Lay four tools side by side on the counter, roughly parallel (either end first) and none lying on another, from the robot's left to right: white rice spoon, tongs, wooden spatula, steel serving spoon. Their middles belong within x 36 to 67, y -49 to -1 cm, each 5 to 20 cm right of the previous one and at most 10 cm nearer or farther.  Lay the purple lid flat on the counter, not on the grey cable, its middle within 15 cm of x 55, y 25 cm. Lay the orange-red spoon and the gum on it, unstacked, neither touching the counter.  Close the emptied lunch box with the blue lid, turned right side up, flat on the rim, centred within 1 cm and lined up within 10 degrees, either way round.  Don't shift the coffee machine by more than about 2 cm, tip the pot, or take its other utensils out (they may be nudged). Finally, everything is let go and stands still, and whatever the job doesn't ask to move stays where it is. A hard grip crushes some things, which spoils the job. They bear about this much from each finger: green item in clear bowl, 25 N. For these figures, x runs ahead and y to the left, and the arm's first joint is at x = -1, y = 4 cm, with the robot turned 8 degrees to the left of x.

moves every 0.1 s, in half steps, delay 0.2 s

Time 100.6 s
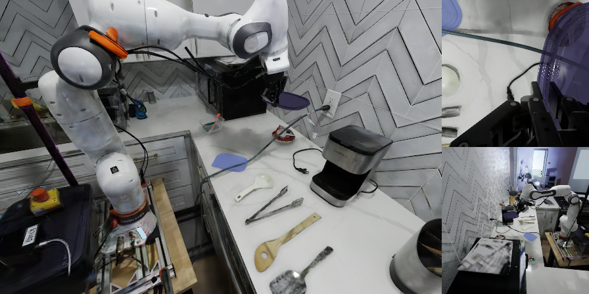C535 R551568422524594525571465561015e422515364

R452496551500504491490
R451496552500504491490
R445496561501506489490
R456496548501504489490
R454504547501504489490
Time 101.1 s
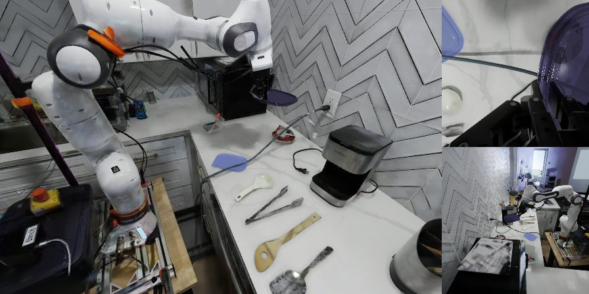C535 R543569433524594524572466560015e419515364

R454510547500506491490
R448516555500506491490
R457512544501504489490
R458524542502504490490
R460534539502506490490
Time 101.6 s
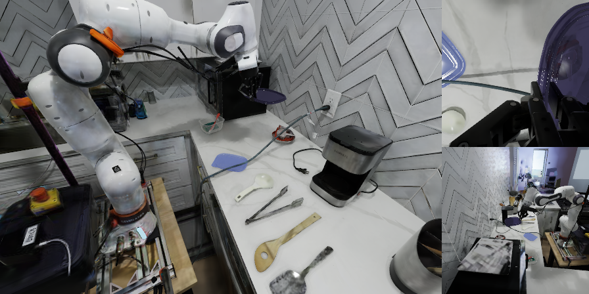C535 R533572447525594523574466559015e417515365

R455546541502506490490
R463536531501504489490
R466546526501504489490
R468554521502504490490
R468566521502504490490
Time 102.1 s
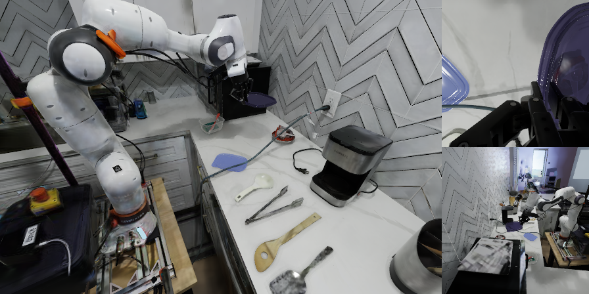C535 R526580455525594522575467557015e415515366

R474552514502504490490
R476558513502504490490
R479564512502504490490
R479576512502502490490
R484562510502502490490
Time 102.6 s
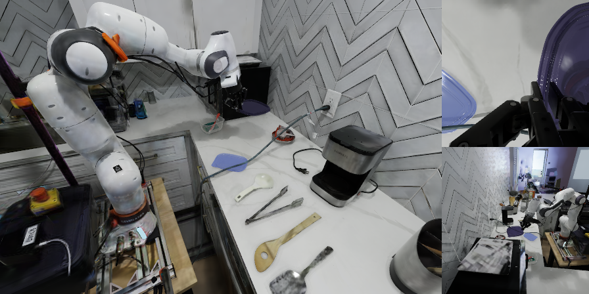C535 R521593459526594521577466554015e415515367

R483566512502502490490
R485568513504502491490
R482578516504502491490
R485562513503502493490
R485564513502500492490
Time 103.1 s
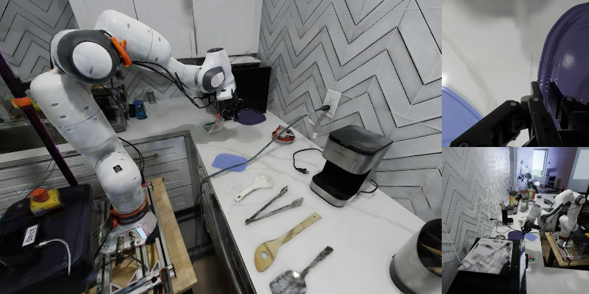C535 R517608461527594520578466553015e417515369

R487568514502500490490
R486572516504500491490
R489580515503500493490
R493576510503500493490
R498564508503500493490
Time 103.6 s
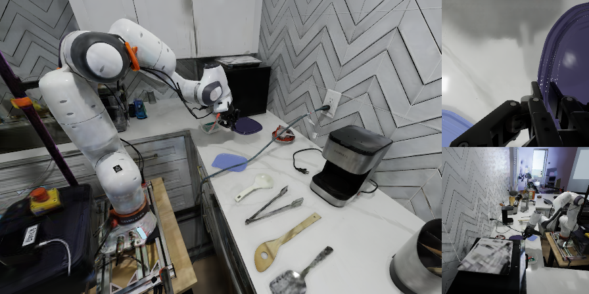C535 R514622462528594519579466551015e420516373

R501550507504498491490
R501538507504498491490
R502528505506498492490
R500522504505498494490
R501510503505498494490
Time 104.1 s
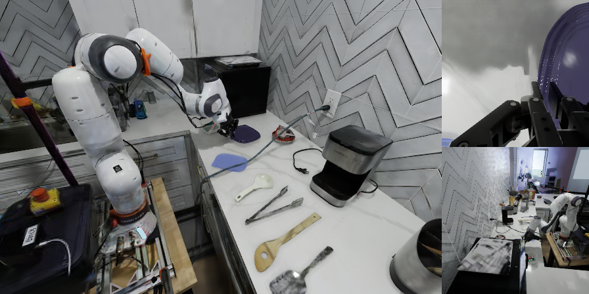C535 R514634463528594518579466551015e425517377

R501506503503496493490
R503506503503496493490
R501508503503496493490
R500506504505498494490
R500506504506498492490
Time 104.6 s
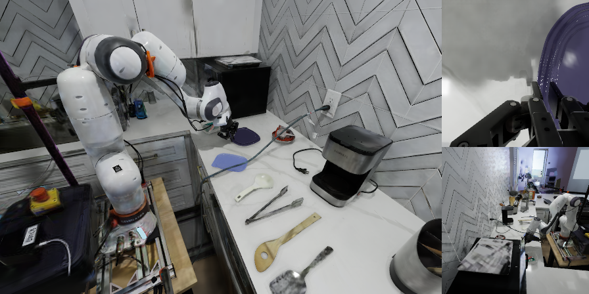C535 R514638463528594518579466551015e427518378

R500506504506498492490
R501502503505496494516
R501498503505496494516
R501494503503496493515
R500492504503496493508
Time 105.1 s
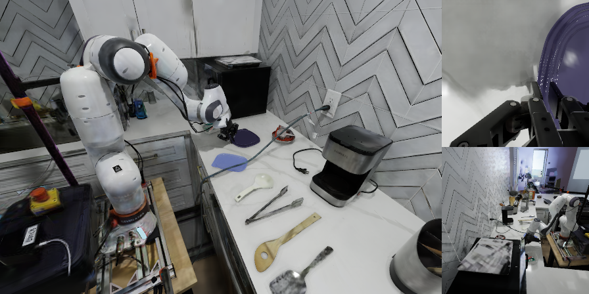C535 R514640463528594519579466551018e428518379

R498492504503496493500
R498492504505498494500
R497494501504498495500
R496496498
R497494497
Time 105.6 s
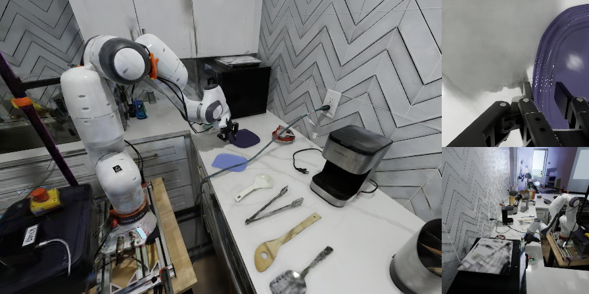C535 R514640464530593520578464551031e428518379

R500494496
R500494496
R500494496
R500496496
hold
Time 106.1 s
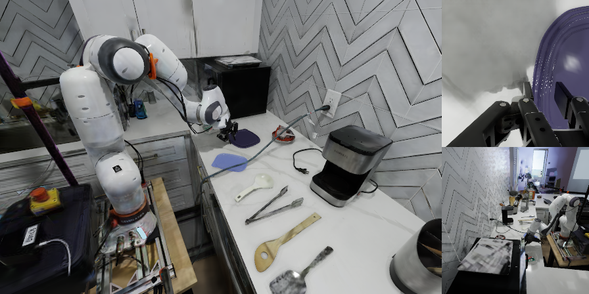C535 R514639464531593521577463551031e428518379

hold
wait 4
R495484497
R489468495
R478432494496488498492
R466402493494478499492
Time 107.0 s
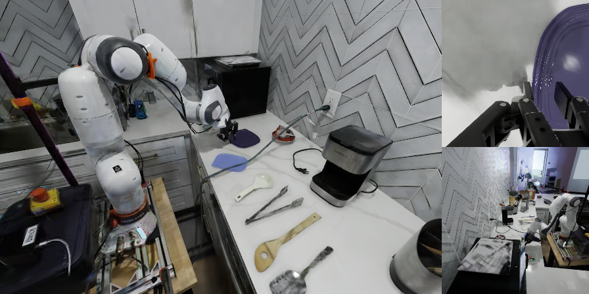C535 R514638463532592521577462551031e426517377

R462390511487450499494
R460390530482428496500
R464406549478412494500
R469424563478406496500
R470448574478402496500
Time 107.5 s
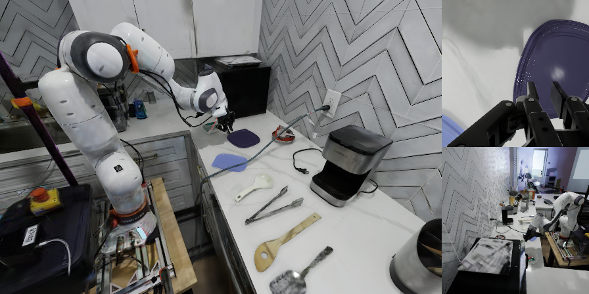C535 R510620465529593524557463574022e418515371

R470464583478402496500
R467478590476400495500
R463490598475400497500
R463498604475400497500
R460504609475400497500
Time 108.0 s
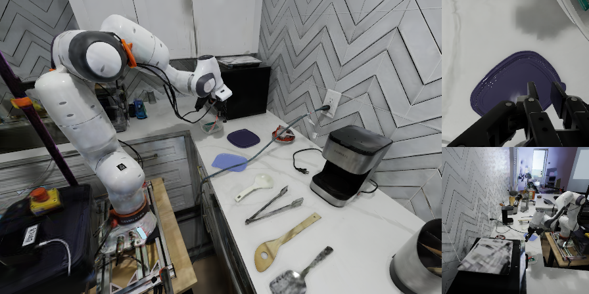C535 R503611475522594525508473596022e417515371

R459508613477400498500
R456510614477398498500
R453510615477400498500
R454510613477400498500
R461508603478412499500
